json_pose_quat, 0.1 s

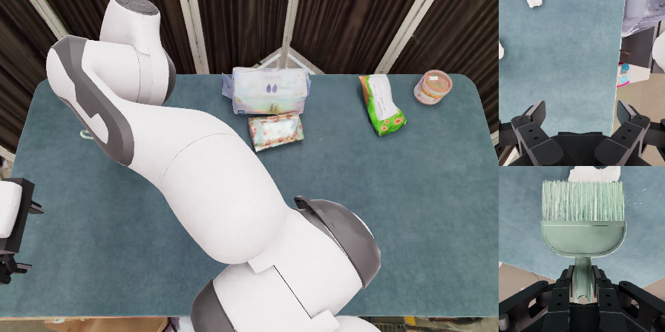R 575 309 185, -25 46 -85, -85 -53 -4, 20. L 310 338 305, -2 -1 -100, -100 -4 2, 85. Camera 225 -22 843, 38 0 -93, 1 -100 1
{"right": {"position": [0.575, 0.309, 0.185], "rotation": [0.147, -0.844, 0.464, 0.227], "gripper": 0.020}, "left": {"position": [0.310, 0.338, 0.305], "rotation": [0.009, 0.722, -0.691, -0.004], "gripper": 0.085}}

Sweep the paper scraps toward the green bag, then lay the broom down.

{"right": {"position": [0.587, 0.307, 0.190], "rotation": [0.180, -0.765, 0.570, 0.241], "gripper": 0.000}}
